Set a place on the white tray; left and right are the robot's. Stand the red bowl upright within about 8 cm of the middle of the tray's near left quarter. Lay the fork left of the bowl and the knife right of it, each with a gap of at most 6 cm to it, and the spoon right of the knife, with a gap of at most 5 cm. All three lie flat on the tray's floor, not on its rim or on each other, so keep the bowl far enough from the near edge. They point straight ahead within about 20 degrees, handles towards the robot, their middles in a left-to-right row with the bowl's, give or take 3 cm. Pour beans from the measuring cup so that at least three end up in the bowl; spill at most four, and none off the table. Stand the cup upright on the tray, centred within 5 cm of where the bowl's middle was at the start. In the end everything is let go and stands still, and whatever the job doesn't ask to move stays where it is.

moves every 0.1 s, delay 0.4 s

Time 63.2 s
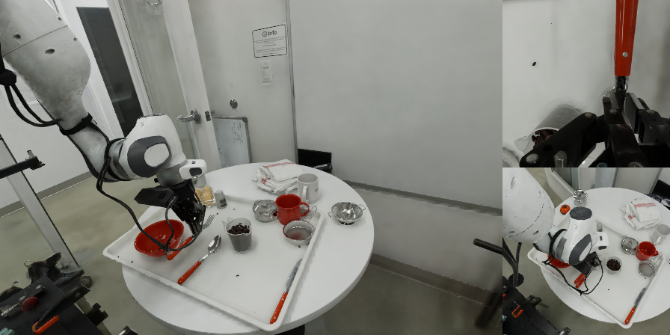C526 R439617394511599492415513551010e393463338

R431494548
R432497550
R436501549
R439504547498501500491
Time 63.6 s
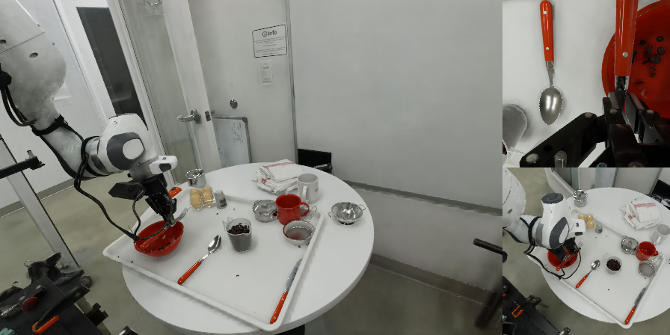C526 R415616407512599493416513552010e383463342

R452518539
R464532532
R478552524
R488566519
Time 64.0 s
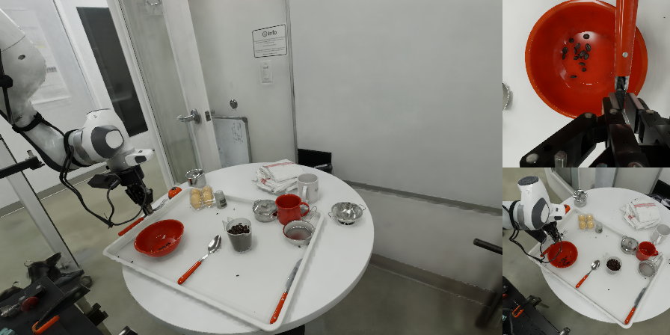C526 R393614421512599494416514552010e375465345

R494564516
R496557516
R497542513
R496529511
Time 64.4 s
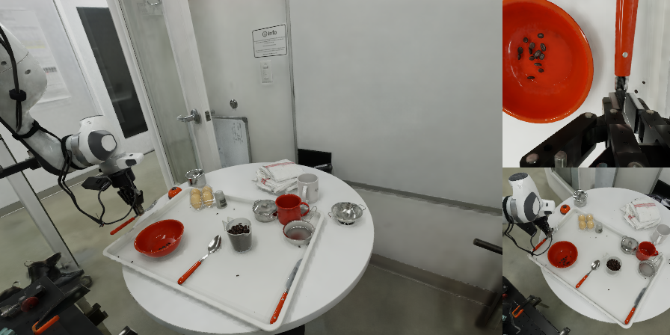C526 R381622429513599492416515553010e370473353

R496519509502501502491
R496514507502501502491
R496509505
R496506504
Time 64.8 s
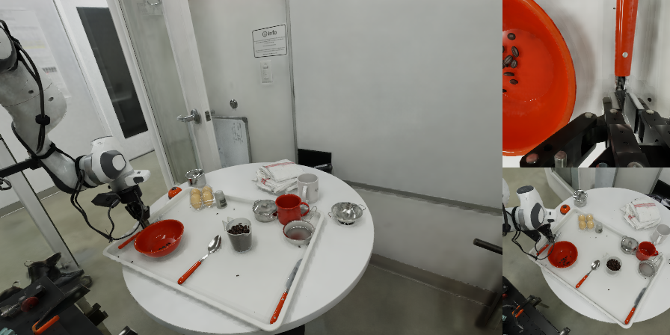C526 R381638430514599490416517552010e369484361

R496502502502501502514
R496500500502501502512
R496500500501501502512
R497500499
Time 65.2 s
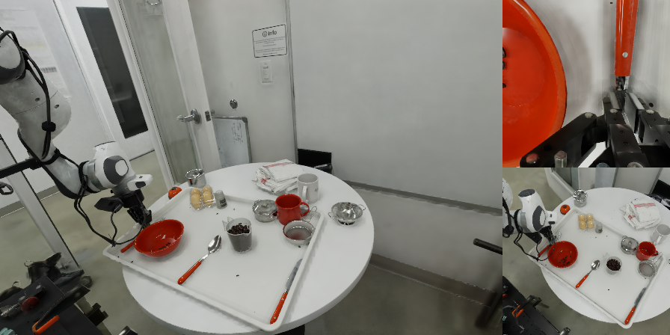C526 R381642431514599491417516553010e369488363

R497500499
R497500499
R497500499
R497500499
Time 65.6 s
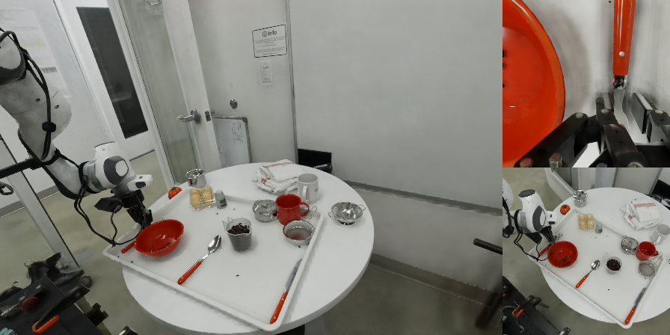C526 R381642431513599491417516553022e369488363

R497500499
R497500499
R498500499
hold
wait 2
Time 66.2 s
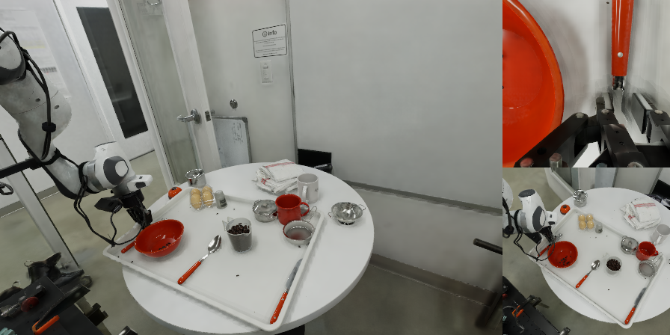C526 R380642431513599491417515554022e369488363

hold
R500498500
R500498500
R500498500
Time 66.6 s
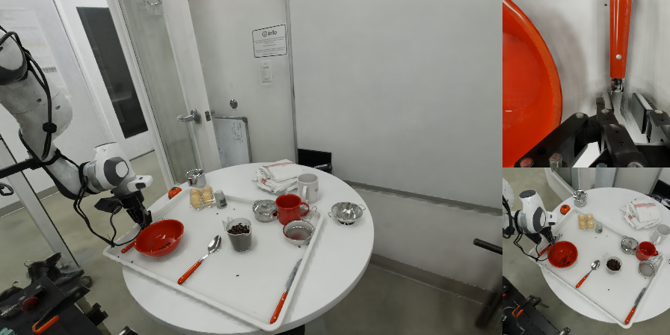C526 R380642431512599492417514554022e370488363

R500498500
R500498500
R499491500
R498484500
R499464499500499500505
R499446497500499500505
R513442485499500501510
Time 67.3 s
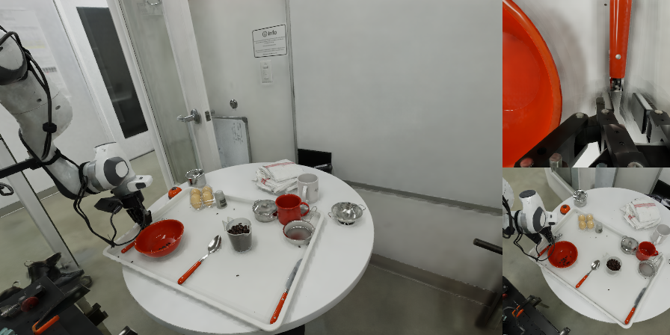C526 R380642431512599492417514554022e370488363

R526444474499500502506
R548462457499499504511
R565479445500499505506
R574491439501499506510
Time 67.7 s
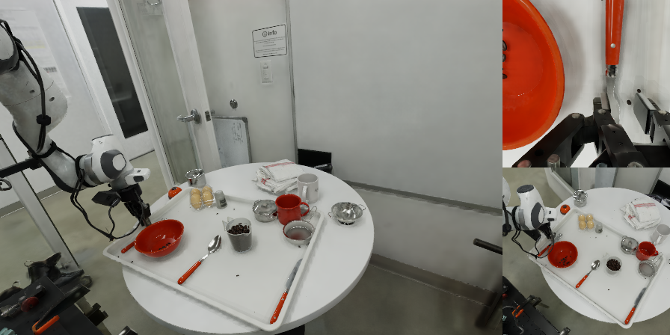C526 R380634433511599494416513553027e371482360

R575497439503499506505
R572498441503499506510
R569497444504498506506
R568496447504498506505
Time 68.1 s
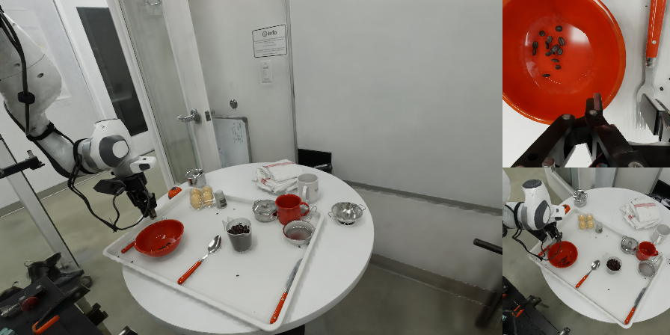C526 R394622424508600495415510553040e378471351

R569495449504498506500
R570496450504498506500
R570497451504498506500
R571499452505498505500
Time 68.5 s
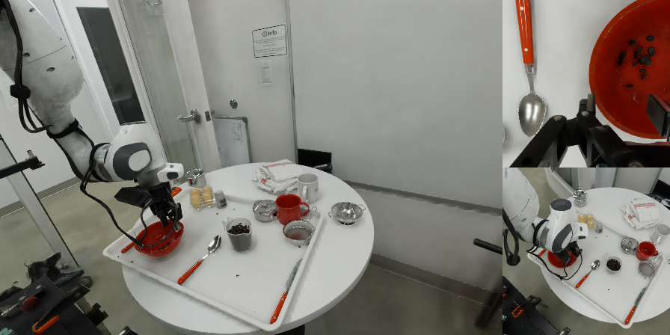C526 R419623405502600497415503552050e392467343

R571501453504498505500
R571503454504498506500
R571505456503498506500
R573509458503498507500
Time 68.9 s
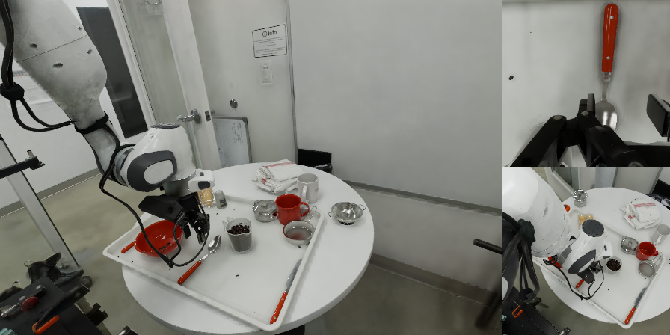C526 R442622388496600501414496550051e406465333

R575514459503498507500
R576520460503498507500
R578524461503499507500
R575528464503499507500
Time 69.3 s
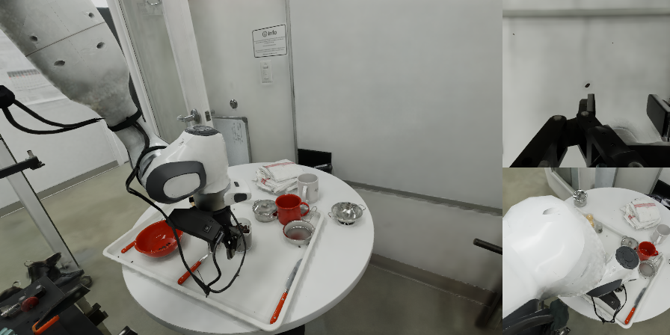C526 R464621370492600504413491549051e417466322

R573530466503499506500
R558528476502499505500
R544525484501499504500
R527520495500500503500
